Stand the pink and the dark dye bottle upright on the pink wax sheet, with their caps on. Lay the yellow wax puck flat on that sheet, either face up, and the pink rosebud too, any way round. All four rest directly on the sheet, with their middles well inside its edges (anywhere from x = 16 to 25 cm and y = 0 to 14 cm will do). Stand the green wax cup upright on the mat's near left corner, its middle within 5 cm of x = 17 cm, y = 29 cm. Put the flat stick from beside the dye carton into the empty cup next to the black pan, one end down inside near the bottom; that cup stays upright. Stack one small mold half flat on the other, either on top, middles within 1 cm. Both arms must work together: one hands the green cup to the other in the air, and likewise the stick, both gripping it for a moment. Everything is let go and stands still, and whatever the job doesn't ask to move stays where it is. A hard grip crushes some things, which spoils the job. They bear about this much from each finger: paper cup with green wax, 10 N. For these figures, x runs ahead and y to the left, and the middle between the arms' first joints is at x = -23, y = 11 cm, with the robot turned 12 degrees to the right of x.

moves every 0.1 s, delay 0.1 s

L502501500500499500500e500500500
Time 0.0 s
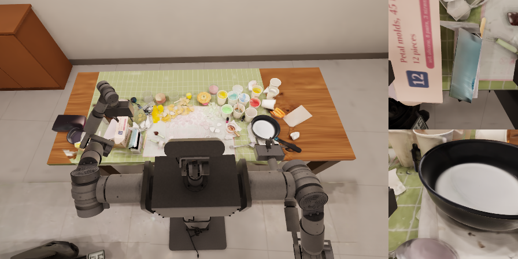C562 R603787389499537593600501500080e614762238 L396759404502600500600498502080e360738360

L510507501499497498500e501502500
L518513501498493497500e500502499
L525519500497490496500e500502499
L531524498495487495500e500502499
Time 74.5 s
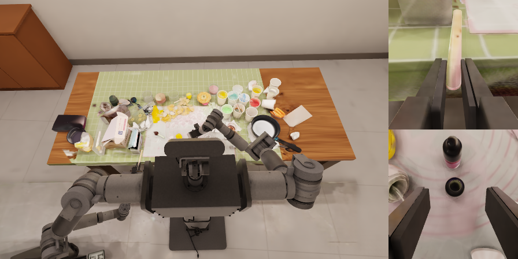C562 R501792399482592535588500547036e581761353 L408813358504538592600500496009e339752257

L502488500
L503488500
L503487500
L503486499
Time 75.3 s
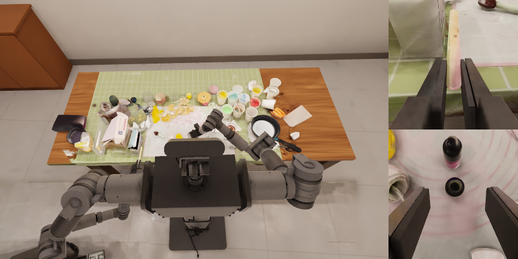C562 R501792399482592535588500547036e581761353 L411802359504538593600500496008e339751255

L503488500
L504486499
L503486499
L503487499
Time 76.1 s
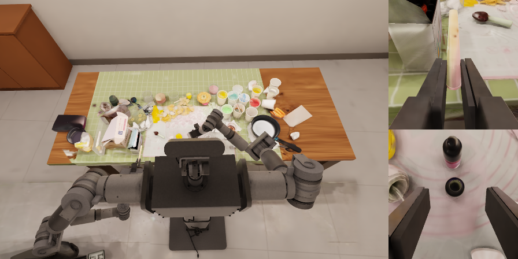C562 R501792399482592535588500547036e581761353 L413795358504538592600500496008e336752264

hold
L501500506500498498500e503504502
L505500521500493492500e516518507
L514499540499487484500e533535515
L527494557499484476500e550548528
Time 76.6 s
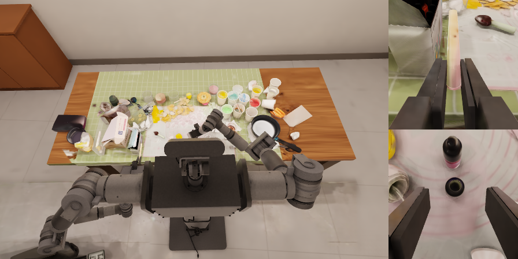C562 R501792399482592535588500547036e581761353 L415796366499540592599488506008e343759269

L544484568500485471500e563552542
L559472572500488468500e571548556
L571460569500492467500e574538564
L573452560501496470500e569526564
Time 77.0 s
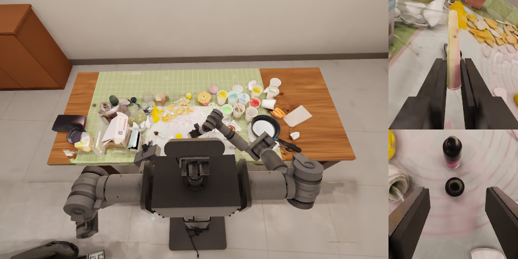C562 R501792399482592535588500547036e581761353 L436788393501543590582448524008e366776286

L564452545502499477500e557514555
L542465527501501486500e536505536
L518484511501501494500e514501515
L503495503
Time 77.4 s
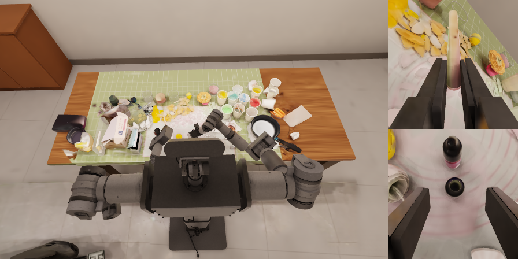C562 R501792399482592535588500547036e581761353 L453774406510540591568431523008e383781302

hold
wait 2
L498501503499499501500e502500503
L490505512497497503500e507500510
L480508523495493506500e512499518
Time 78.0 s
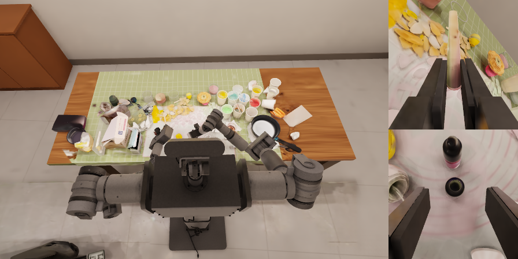C562 R501792399482592535588500547036e581761353 L452776407508543590569433525008e385781306

L471510532492490508500e519497528
L468510536488489509500e525495536
L465509536484488509500e530491543
L468507532481488508500e533487547
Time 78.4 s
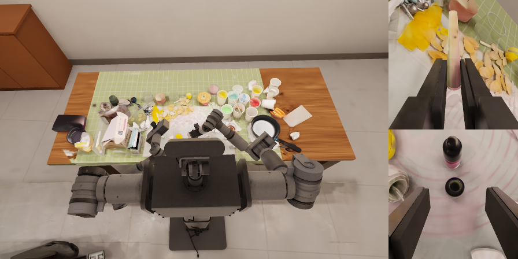C562 R501792399482592535588500547036e581761353 L438783419487559580572450548008e393778318

L474504524477491506500e535482549
L484500514474494502500e537478549
L496495505472498499500e538473547
L509488496472503496500e538469545
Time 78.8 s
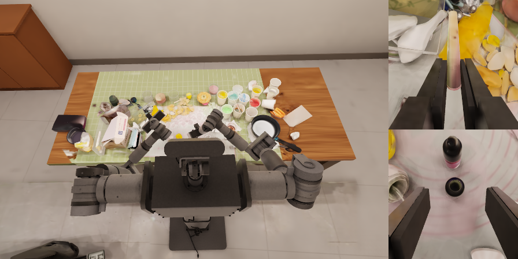C562 R501792399482592535588500547036e581761353 L429787424477584549570479568008e406770337

L520482488472507493500e537467541
L527476483474511492500e536465536
L531471480477514491500e533466530
L531469479480515490500e529468525
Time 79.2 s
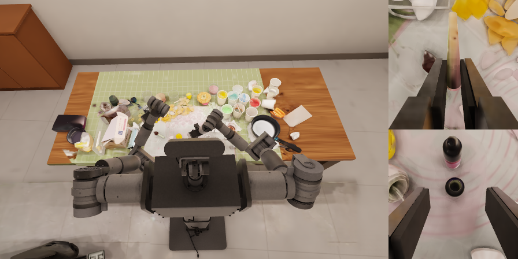C562 R501792399482592535588500547036e581761353 L438780416492599514579498561008e420758351

L526471481484514491500e524472519
L519476486489511493500e518479513
L512485492494506496500e510487508
L505493497498502498500e504494503
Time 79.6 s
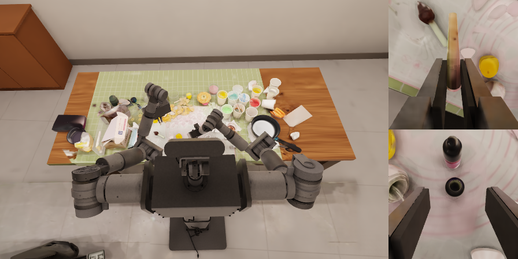C562 R501792399482592535588500547036e581761353 L446771409502600497588500548008e427750358

L501498500
hold
hold
hold
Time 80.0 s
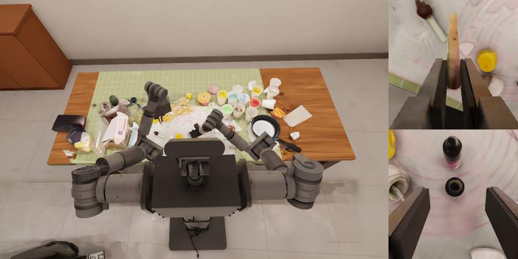C562 R501792399482592535588500547036e580761353 L446770409503600496588499548008e428749358

R497501502501501501500e499501499
R490503508505503502500e495503495
R480505514511505503500e490506491
R469506517515506504500e485508486
R460503518519505506500e481509482
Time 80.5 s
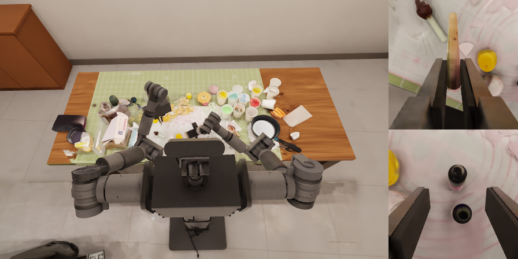C562 R493792406480585550592498540036e577763350 L446770409503600496588499548008e428749358

R453496514522503508500e479509480
R448488509523501509500e479509478
R443479501523498510500e477508477
R440474491523495511500e479507477
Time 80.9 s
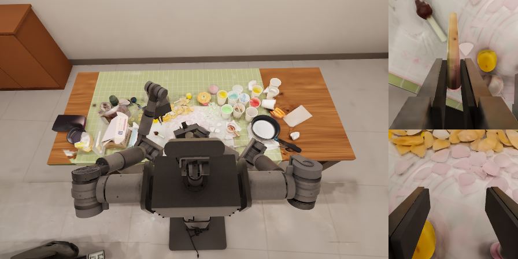C562 R472786412472559576593498536036e569766342 L446770409503600496588499548008e428749358

R443472484521492510500e482506479
R450473480517491508500e485504482
R462478480512493507500e488503486
R476486486507496504500e492501491
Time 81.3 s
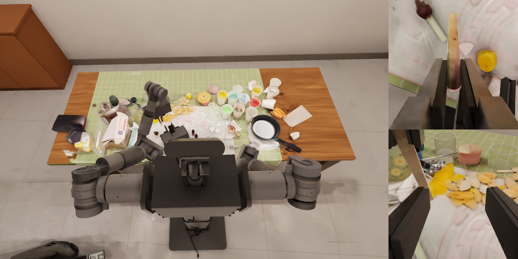C562 R452774406457533584589501545036e563768335 L446770409503600496588499548008e428749358

R490496493503498501500e497500496
R498499498
hold
hold
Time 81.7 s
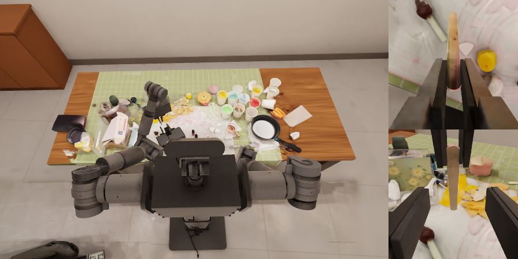C562 R450773404455530584588500547036e562768333 L446770409503600496588499548008e428749358

hold
R496503505500500500490
R493505509500500500490
R493505511499500500495e489502485
R492504511e487503481 Le482500507
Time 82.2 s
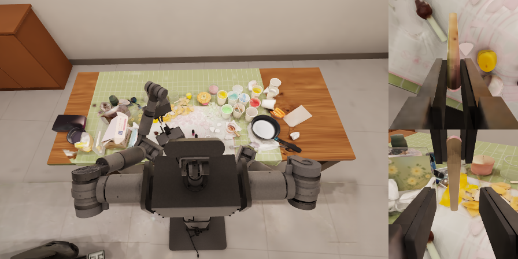C562 R447774407454529584588499548026e560768332 L446770409503600496588499548008e426749359

R496507505 Le478500509
R496504506 L495501501
R494504510
R494504511e490498493 L502500499e481498508
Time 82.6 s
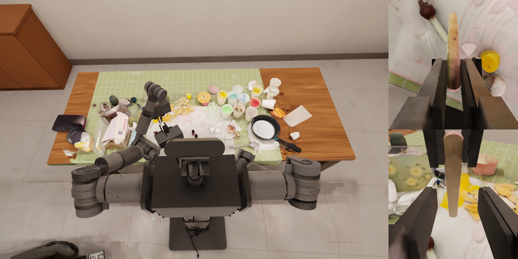C562 R445777410455531584588500547026e557768329 L446770409502600496588500548008e422749360

R495502510e490499491 Le475497510
R497503505 L496500500
R498501502500501500482
R500500500500500500482 L502501499e490498504
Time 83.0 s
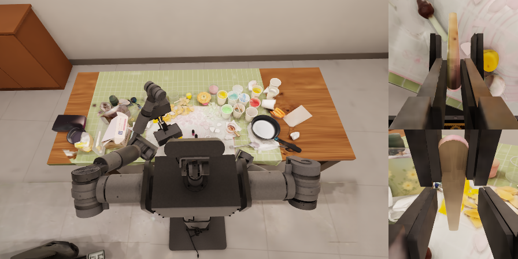C562 R444777413455530584588500547014e555767328 L446770409503600495588500548008e418748362

R500500499500500500494 Le490498505
hold
hold
hold
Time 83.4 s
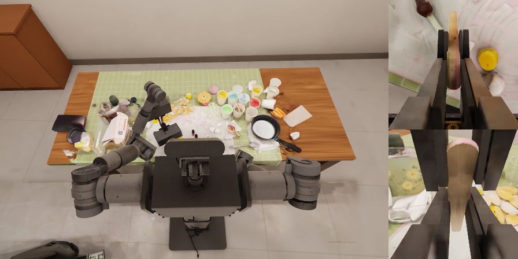C562 R444778413455531584588500547008e554767327 L446771409503600495588500548008e417748362

hold
hold
hold
hold
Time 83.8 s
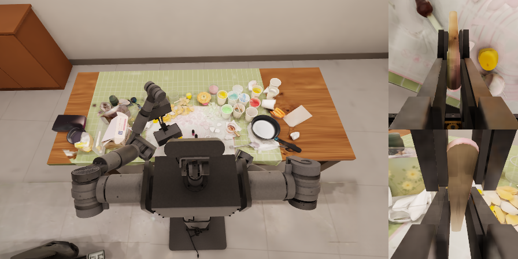C562 R444778413455531584588500547008e554767327 L446771409503600495588500548008e416748362

L500499500500500500514
L500500499500500500514
L500500500500500500505
hold
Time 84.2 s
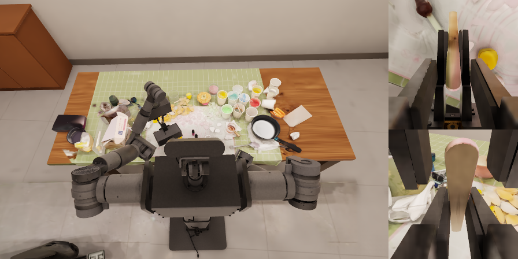C562 R444778413455531584588500547008e554767327 L447770409503600495588500548022e416748362

hold
hold
R501499498 L500496500500500500540
R502497495 L500492500500500500540
R503497494 L501491500500500500539e488492509
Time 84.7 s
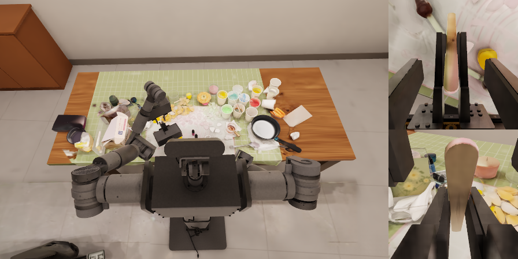C562 R444776412455530584588501547008e555767327 L446769409503600495588500548062e415747363

R503498494 L501492501500500500518e483491511
R503498495 L496493503501500501505
R502498496e500504491 L498493501
R502498496e499504490 L499494500e486492508
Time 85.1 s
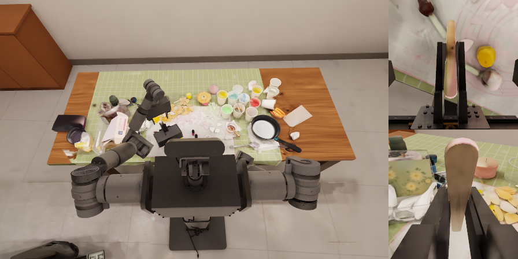C562 R445775410455530584588500547008e555768325 L447766409503600496588500548080e411744366

R502500496 L500495501e482490510
R501499497 L496495502
R501499498 L498496501
R501499498 L500496501e485490508
